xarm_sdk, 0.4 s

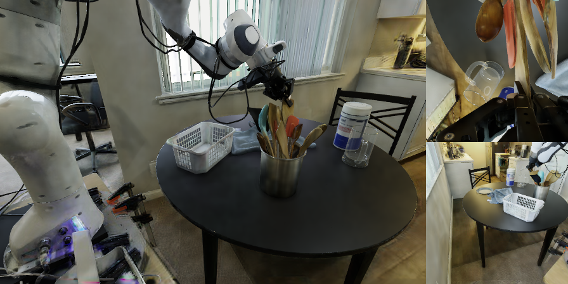R 702 -225 271, 40 -44 -80, 12 89 -43, 4. Camera 15 -583 492, 59 67 -45, 74 -67 -2
arm.set_servo_cartesian([702.3, -224.8, 271.4, -151.6, 24.4, -174.9])
arm.set_gripper_position(42)

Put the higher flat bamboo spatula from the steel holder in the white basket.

arm.set_servo_cartesian([716.8, -213.6, 300.0, -151.7, 24.3, -175.1])
arm.set_gripper_position(0)
